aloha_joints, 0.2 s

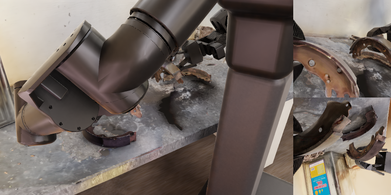R joints -8 -58 61 -103 43 -9 -15, 314 -77 140, 51 80 -30, 39 9 91, 34. L joints -24 55 -52 -67 -50 -56 19, 365 178 138, 29 -90 -33, -40 20 -90, 35. Camera -166 719 635, 47 -68 -56, -82 -57 0
[-0.420, 0.954, -0.903, -1.174, -0.877, -0.980, 0.331, 0.37, -0.133, -1.010, 1.058, -1.804, 0.756, -0.150, -0.261, 0.36]

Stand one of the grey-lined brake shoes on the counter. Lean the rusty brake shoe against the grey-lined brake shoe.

[-0.485, 0.840, -0.892, -1.063, -1.099, -1.043, 0.468, 0.00, -0.304, -0.873, 1.113, -1.570, 0.988, -0.344, -0.366, 0.00]
